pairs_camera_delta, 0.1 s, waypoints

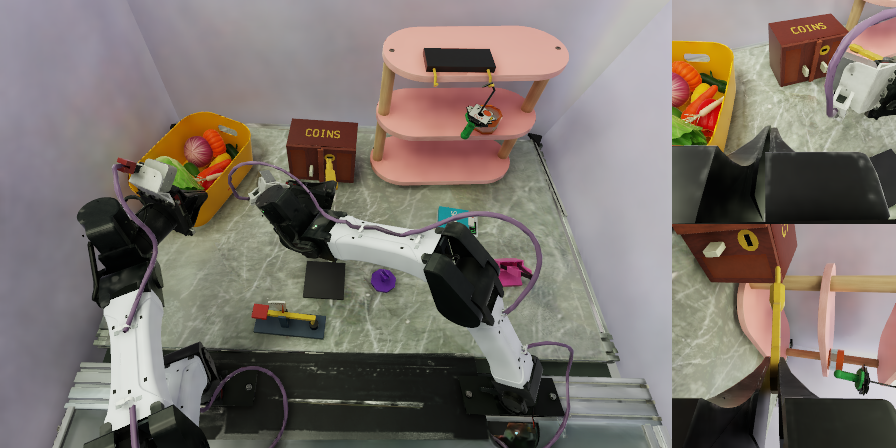R -16 -86 848, 13 -65 75, 21 -72 -66, 6. L -261 -56 734, 42 -71 57, 91 35 -23, 0. Camera 846, 1 -55 -83

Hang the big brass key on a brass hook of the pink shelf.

R: position x=+20 y=+4 z=-13 rotation rx=-11.7 ry=-8.7 rz=+0.4 grip=-6 | L: position x=+28 y=+1 z=+1 rotation rx=+3.0 ry=-1.4 rz=+1.8 grip=+9
